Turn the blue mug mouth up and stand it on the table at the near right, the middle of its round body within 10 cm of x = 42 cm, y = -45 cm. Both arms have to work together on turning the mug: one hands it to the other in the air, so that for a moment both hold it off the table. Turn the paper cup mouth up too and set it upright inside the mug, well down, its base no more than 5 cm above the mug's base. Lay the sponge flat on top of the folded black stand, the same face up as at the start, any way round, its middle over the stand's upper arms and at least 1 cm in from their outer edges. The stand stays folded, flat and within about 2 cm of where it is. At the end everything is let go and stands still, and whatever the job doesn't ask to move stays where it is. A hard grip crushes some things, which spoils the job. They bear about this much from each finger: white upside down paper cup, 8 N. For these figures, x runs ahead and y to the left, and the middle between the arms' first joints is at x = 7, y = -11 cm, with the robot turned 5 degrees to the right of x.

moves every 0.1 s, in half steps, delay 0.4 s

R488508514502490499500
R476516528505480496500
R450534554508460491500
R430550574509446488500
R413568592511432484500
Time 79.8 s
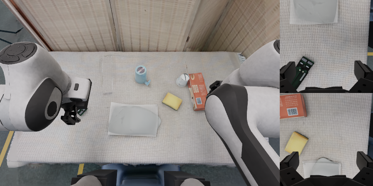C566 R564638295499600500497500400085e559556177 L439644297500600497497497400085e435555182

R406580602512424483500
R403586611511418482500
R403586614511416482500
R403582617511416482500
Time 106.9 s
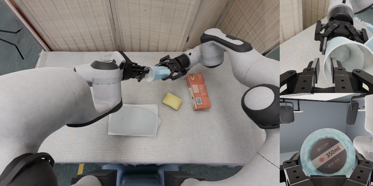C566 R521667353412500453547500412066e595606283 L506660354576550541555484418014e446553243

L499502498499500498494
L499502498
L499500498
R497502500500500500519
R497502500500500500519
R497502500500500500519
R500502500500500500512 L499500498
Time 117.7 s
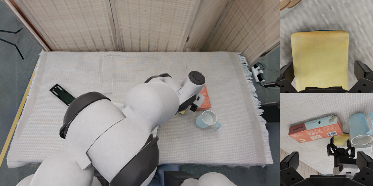C566 R636657318432571520471500404085e596559235 L554714324501600499446500416085e482581263

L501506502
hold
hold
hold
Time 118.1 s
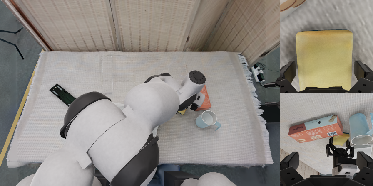C566 R636657318432571520471500404085e596559235 L554714325501600500448500415085e483582263

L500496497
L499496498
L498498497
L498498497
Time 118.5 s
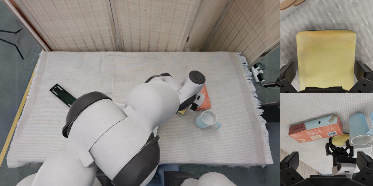C566 R636657318432571520471500404085e596559235 L554715326501600500448500415085e483583263

L498498497
L498498497
L498498497500500503460
L498498497500500503460
L498498497498500501460
L499496498500500500460
L499498498500500500460
L498500497500500500460
L498500497500500500460
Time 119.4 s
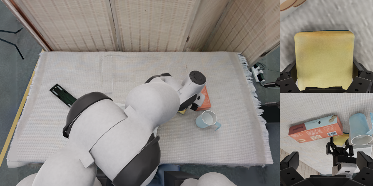C566 R636657318432571520471500404085e596559235 L555715326500600500448500415063e483583263

L496500498500500500460
L496478498
L496454498
L479412498
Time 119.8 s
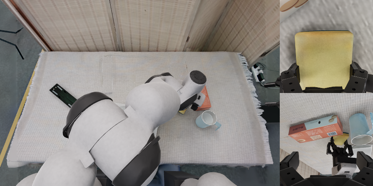C566 R636657318432571520471500404085e596559235 L555715326500600500448500415061e483582263

L460376500
L406384500
L357404502
L316444500
L295474495
